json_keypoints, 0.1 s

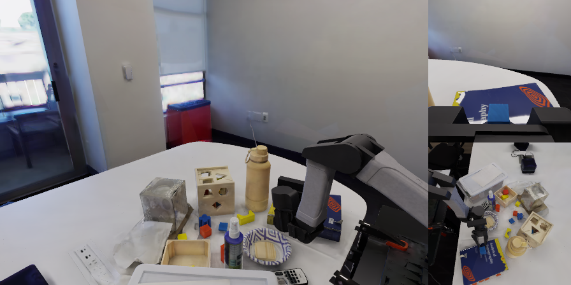R 420 -235 84, 12 -99 -7, -99 -13 3, 26. Camera 174 512 619, 60 -71 -37, -77 -63 -2
{"arm": {"points": [404.6, -116.4, 92.3, 442.5, -232.2, 83.6, 396.5, -238.1, 84.9]}}

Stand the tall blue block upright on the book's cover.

{"arm": {"points": [405.2, -117.3, 89.5, 438.4, -233.8, 81.8, 402.0, -238.5, 83.0]}}
